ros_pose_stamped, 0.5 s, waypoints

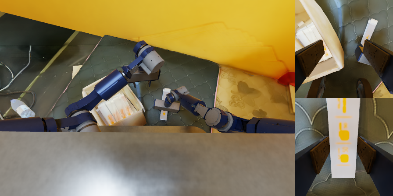R 482 -122 27, 18 -3 -98, -18 -98 -1, 44. L 517 27 308, 17 2 -99, 13 -99 0, 69. Base. Camera 119 -2 942, 45 0 -89, 1 -100 0
right_pose: {position: {x: 0.4821, y: -0.1219, z: 0.0271}, orientation: {x: 0.992, y: -0.090, z: 0.091, w: 0.005}}
right_gripper: {position: 0.0444}
left_pose: {position: {x: 0.5174, y: 0.0273, z: 0.3078}, orientation: {x: -0.994, y: -0.067, z: -0.086, w: 0.006}}
left_gripper: {position: 0.0690}
base: {forward: 0.0000, left: 0.0000, turn_left: 0.000}

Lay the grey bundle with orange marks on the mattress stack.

right_pose: {position: {x: 0.4820, y: -0.1228, z: 0.0252}, orientation: {x: 0.992, y: -0.089, z: 0.092, w: 0.005}}
right_gripper: {position: 0.0386}
left_pose: {position: {x: 0.5173, y: 0.0271, z: 0.3083}, orientation: {x: -0.994, y: -0.068, z: -0.085, w: 0.006}}
left_gripper: {position: 0.0691}
base: {forward: -0.0001, left: 0.0001, turn_left: 0.000}
